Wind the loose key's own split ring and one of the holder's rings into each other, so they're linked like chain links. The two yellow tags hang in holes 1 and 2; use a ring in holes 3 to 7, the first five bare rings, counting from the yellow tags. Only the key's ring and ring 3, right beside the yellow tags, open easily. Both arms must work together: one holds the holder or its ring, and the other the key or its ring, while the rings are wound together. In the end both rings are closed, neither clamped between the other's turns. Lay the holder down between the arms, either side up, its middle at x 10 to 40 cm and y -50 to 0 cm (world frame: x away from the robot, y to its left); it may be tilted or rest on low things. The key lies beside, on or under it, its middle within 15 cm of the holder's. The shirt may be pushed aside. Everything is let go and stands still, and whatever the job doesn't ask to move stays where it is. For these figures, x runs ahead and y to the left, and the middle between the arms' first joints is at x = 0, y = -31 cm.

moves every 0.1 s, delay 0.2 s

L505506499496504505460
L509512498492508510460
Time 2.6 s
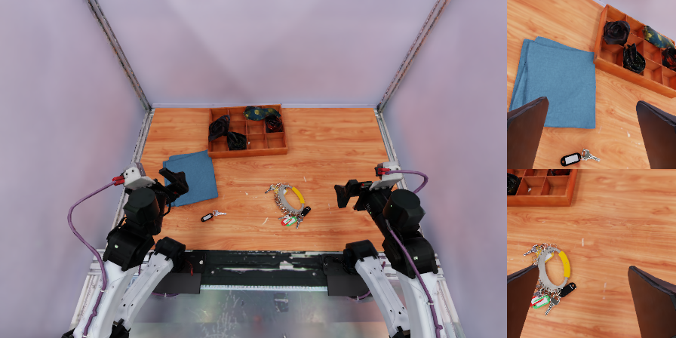C559 R570669337480529594598511517089 L432670344489524596589458521089

L513518497488511515460
L514520496487513518469
L513518495487513520474
L509514494489512520486
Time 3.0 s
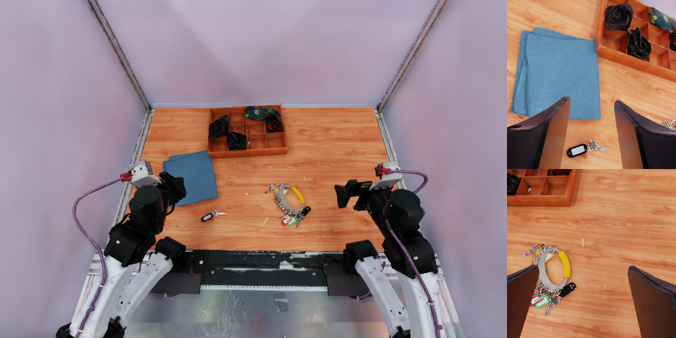C559 R570669337480529594598511517089 L435675344495532595593467517040

L508511495489511520500
L507508495490511519500
L507507496491511519500
L507508496491511519500
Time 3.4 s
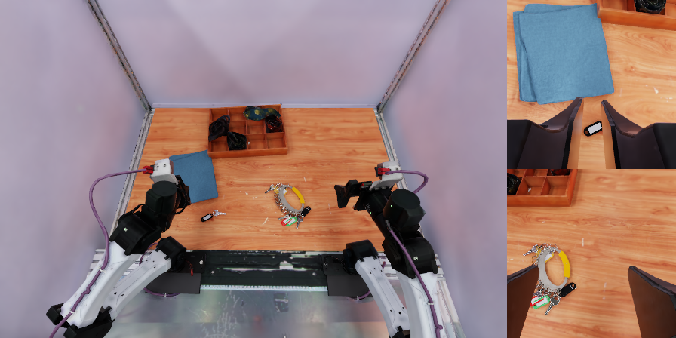C559 R570669337480529594598511517089 L441683343502546589599486505020

L507508496491511519500
L507507496491512519500
L507507497491512519500
L508507497491512518500
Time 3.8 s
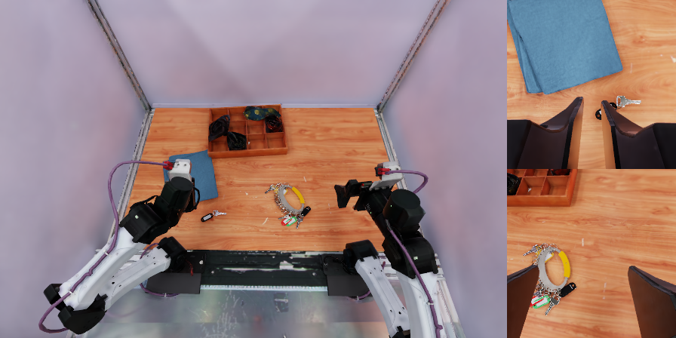C559 R570669337480529594598511517089 L445689341504559581600504492020

L509507497491513518500
L510506497491513517500
L511506497490514517500
L512507497490514516500
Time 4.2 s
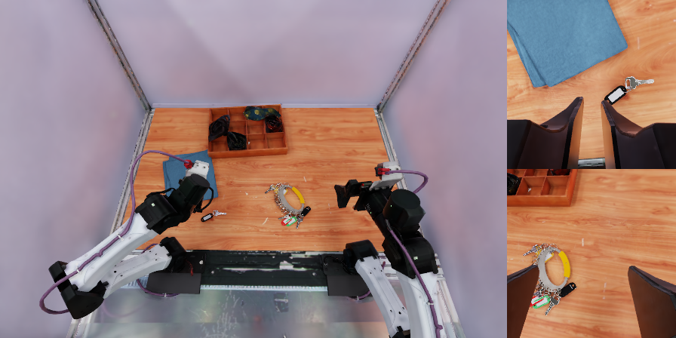C559 R570669337480529594598511517089 L449695340501570572595521478020

L513507497490514516500
L514508497489515516500
L514508497489515516500
L514508497489515516500
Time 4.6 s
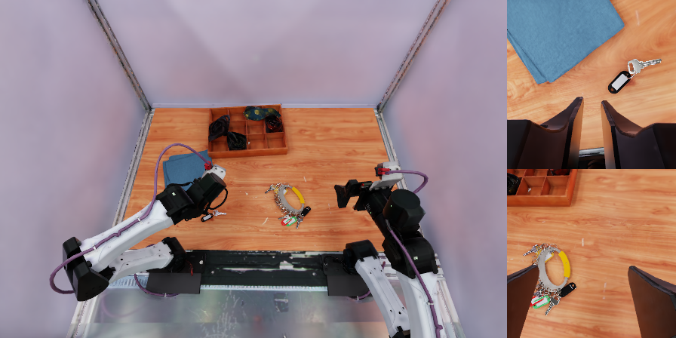C559 R570669337480529594598511517089 L453701339496579561587534463020

L514508496489515515500
L515508496488515515500
L515509497488515516500
L515509497488515516500
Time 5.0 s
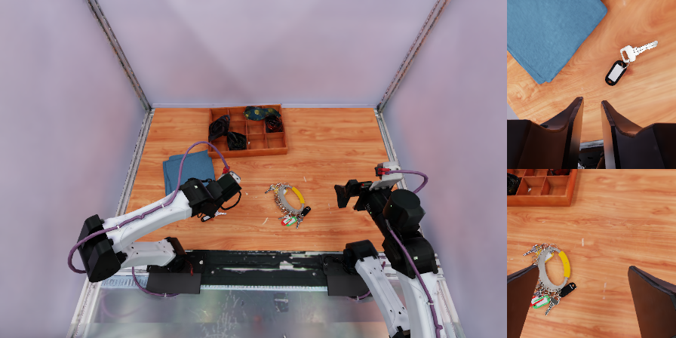C559 R570669337480529594598511517089 L457707338489585551574541447020

L514510496487516516500
L513509496487516516500
L513509496487516516500
L514509496487516517500
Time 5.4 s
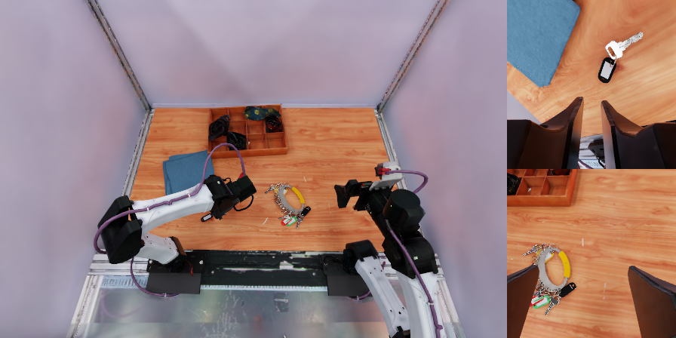C559 R570669337480529594598511517089 L461713337481589541559544432020

L513509495486516517500
L513509496486515517500
L507509496490511513500
L503508497494508508500
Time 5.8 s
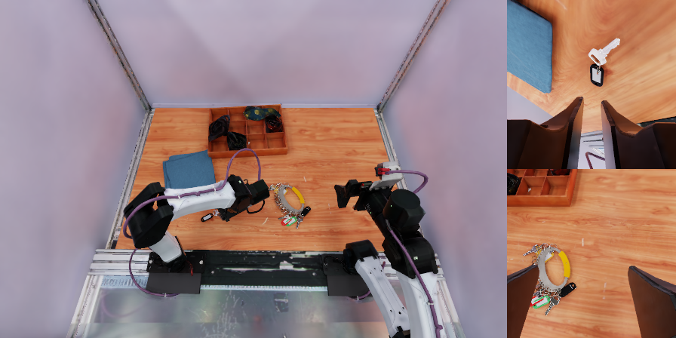C559 R570669337480529594598511517089 L466719336471590532542542419020

L499505498497505504500
L499504499499503502500
L498506499499503502500
L497509498499502502500
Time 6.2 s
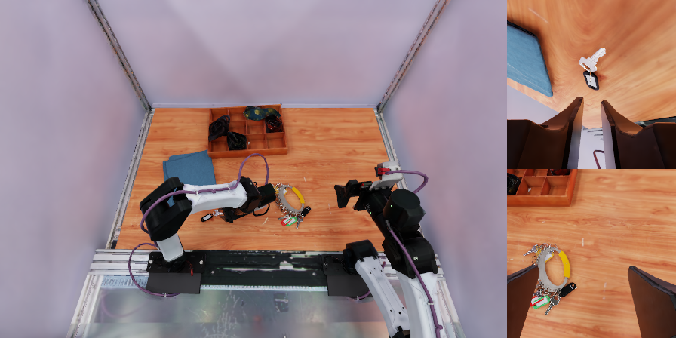C559 R570669337480529594598511517089 L468723335466590528534540415020

L497509498499502502500
L498509498
L498506498
L498503498
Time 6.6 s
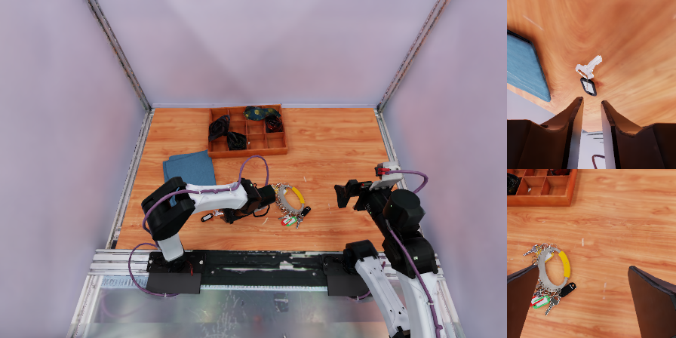C559 R570669337480529594598511517089 L468726335467590529533540414020

L498500498
L498499498499502502500
L497499498499502502500
L497499498499502502500
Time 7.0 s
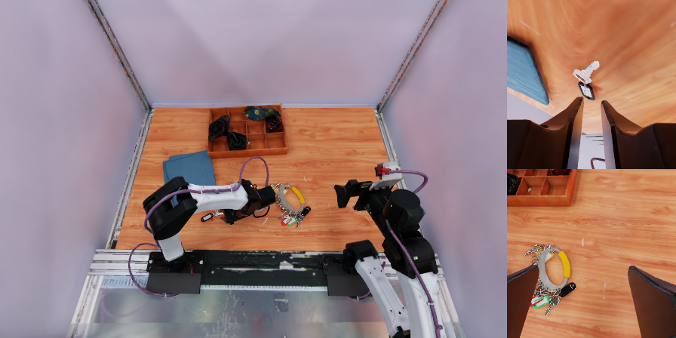C559 R570669337480529594598511517089 L468727336467590529534540415020

L497499498499502502500
L497499498
L497499499
L497498499
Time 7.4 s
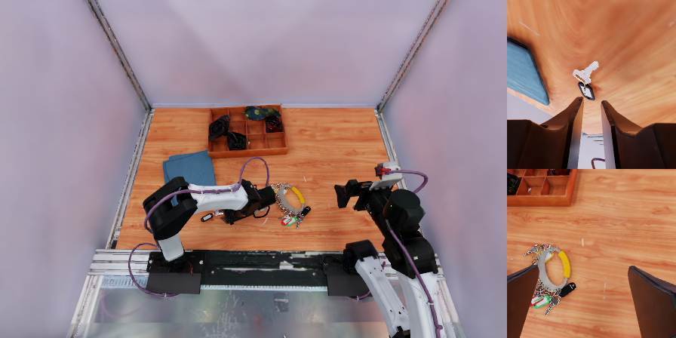C559 R570669337480529594598511517089 L468727335467590529532540414020

L498498499
L498498499
L498498500
L499499500
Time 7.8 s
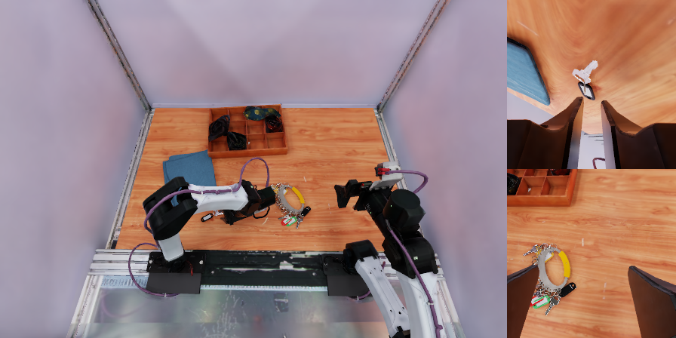C559 R570669337480529594598511517089 L468727335467590529531539414020

hold
hold
hold
L496500501
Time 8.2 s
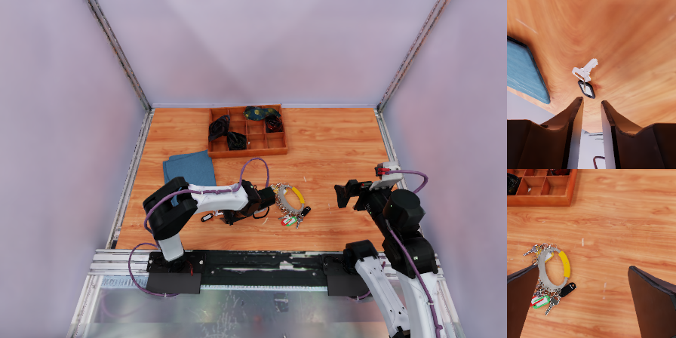C559 R570669337480529594598511517089 L468727335466590528531539413020

L492502502500501500500
L489503503
L490502504
L494500507502501496500
L497499509503501495500
L497500509504501495500
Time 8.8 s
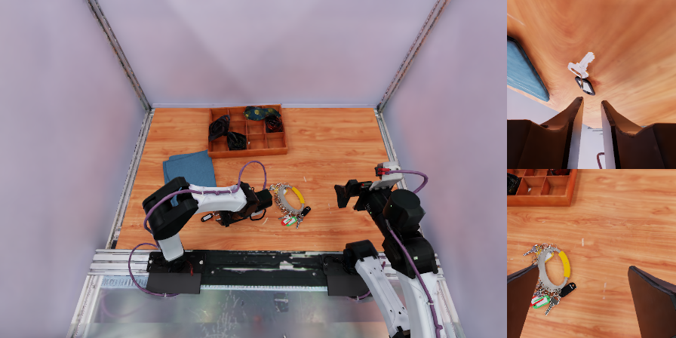C559 R570669337480529594598511517089 L463729334462589526528538412020

L497500509504501495500
L499500509504500496500
L502498509504500496500
L504498509504500496500
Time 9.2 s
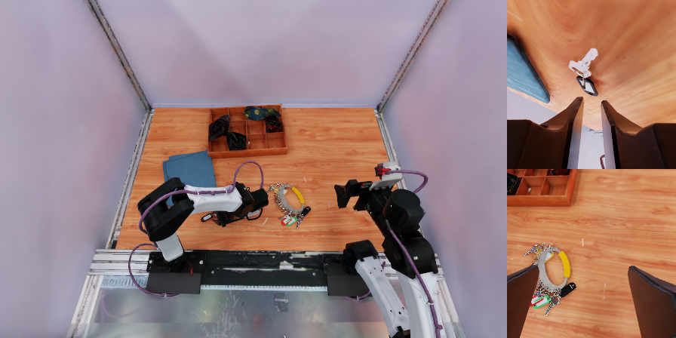C559 R570669337480529594598511517089 L461729334463589526527537411020

L504498508504500496500
L504497508504500496500
L504497508504499496500
L503497507504499497500
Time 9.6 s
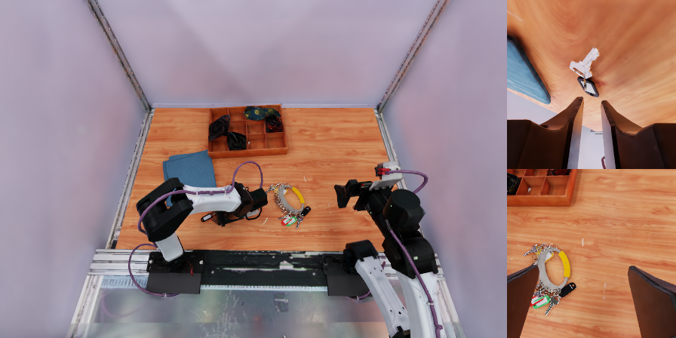C559 R570669337480529594598511517089 L461729334464589527527537411020

L502498505503499498500
L501499503
hold
hold
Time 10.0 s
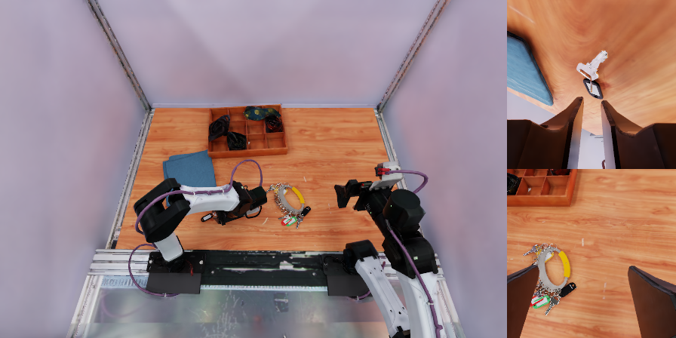C559 R570669337480529594598511517089 L461729336466590529528539412020

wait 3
L499503500
L498505500
L497507501
L497508502
L499506502
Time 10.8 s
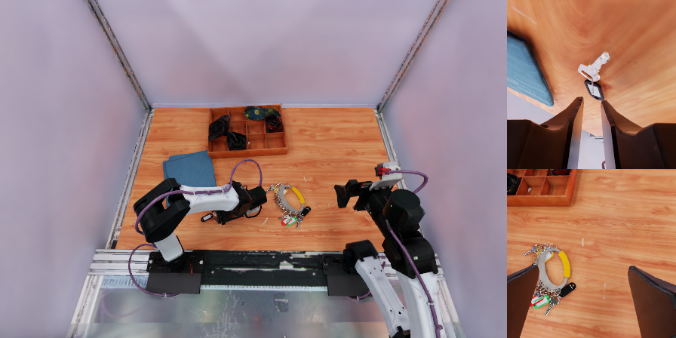C559 R570669337480529594598511517089 L461729336466589529529539413020

L500504502
L501503501
L500503500
L499503500
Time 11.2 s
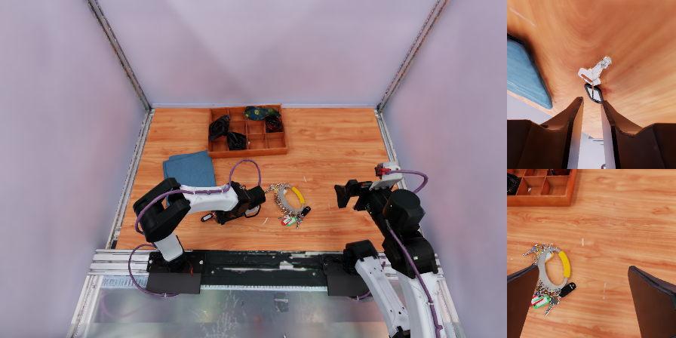C559 R570669337480529594598511517089 L461730337467590529530540413020

L499503499
L499503499
L499502499
L499502499
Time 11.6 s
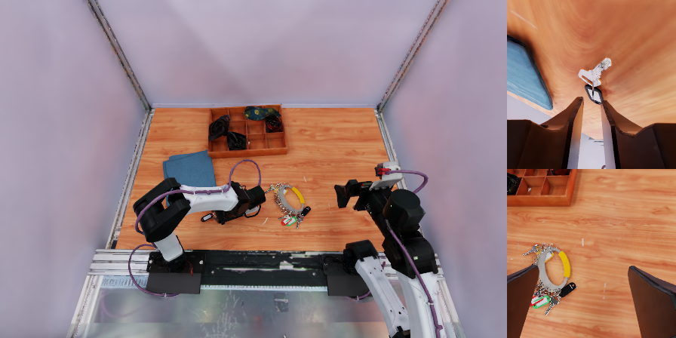C559 R570669337480529594598511517089 L461730337467590530529540413020

L499502499
L499502499
L499502499
hold
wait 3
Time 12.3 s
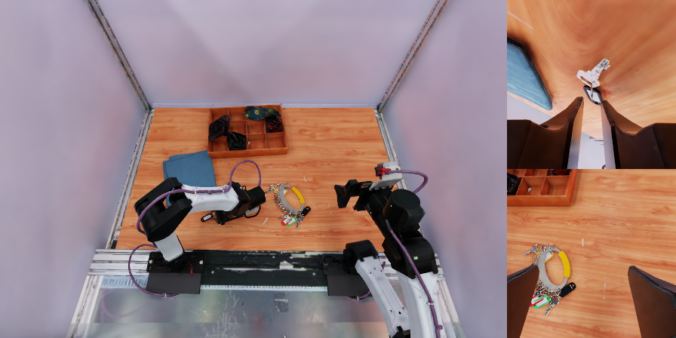C559 R570669337480529594598511517089 L460731336466589529529539413020

L500501501
L499503501
L499504502
L498505502
L498505503
L498505503
L499503503
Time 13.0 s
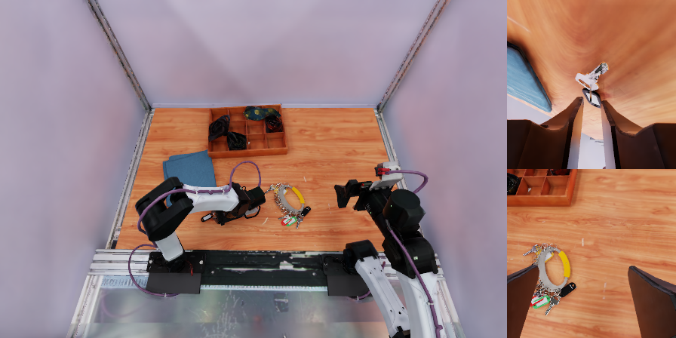C559 R570669337480529594598511517089 L460732337466589529528539412020

L500501502
hold
hold
hold
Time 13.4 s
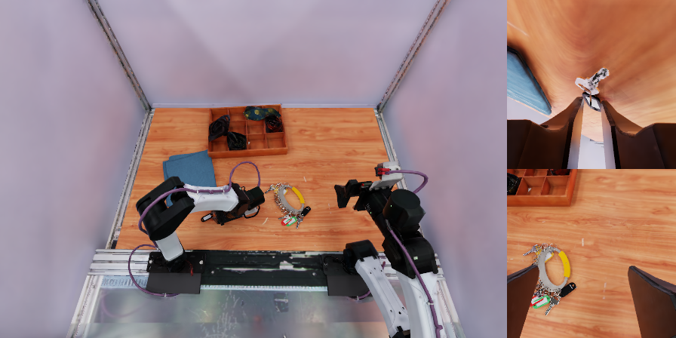C559 R570669337480529594598511517089 L460733337466589529528539412020

L499500502
L499500503
L499500502500500500480
L500500501500500500480
L501500500500501500488
hold
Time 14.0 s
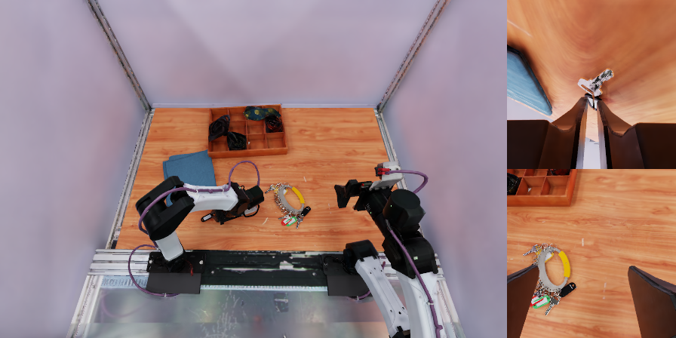C559 R570669337480529594598511517089 L459733338466589529529539413007

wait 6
L500493500
L500485500
L499474500
L498464501
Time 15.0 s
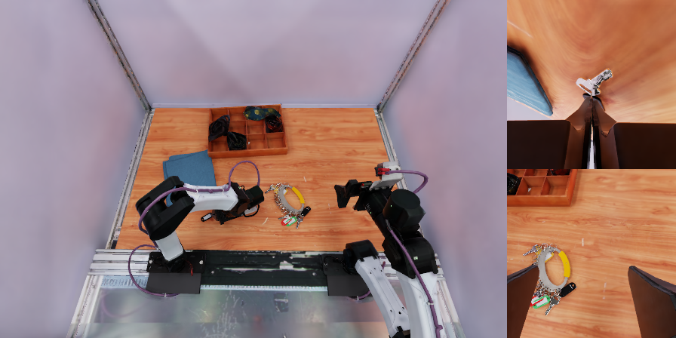C559 R570669337480529594598511517089 L459733338466589529528539413002

R492508503497495495460 L499455502
R484515506494491489460 L499451502
R477523510491487485460 L494459501500494496499
R476527512490486481467 L490467500498488493499
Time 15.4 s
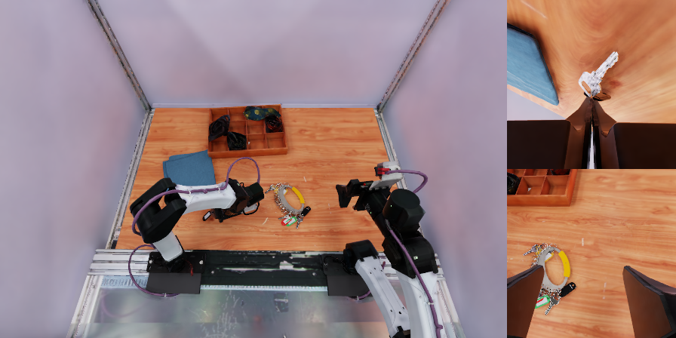C559 R569670337478530593598511519065 L459726338467590530528539412002

R482527513491489480472 L487474499497482490499
R483525513492489480484 L489476497497479487499
R480524512493486480500 L494477496497478485499
R479522512493485481500 L496478495497478483499
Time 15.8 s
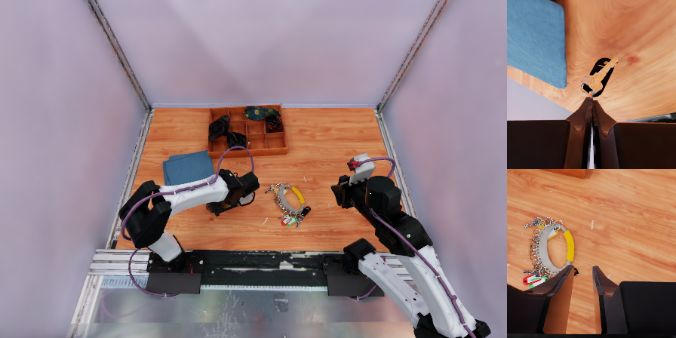C559 R560678340469546583594499535020 L456718340467591526538538416002

R479519512494484481500 L497478495497477483499
R477515513496484482500 L497478495497477482499
R474510514497483484500 L498478495498477482499
R473506515498482485500 L499478495498477482499
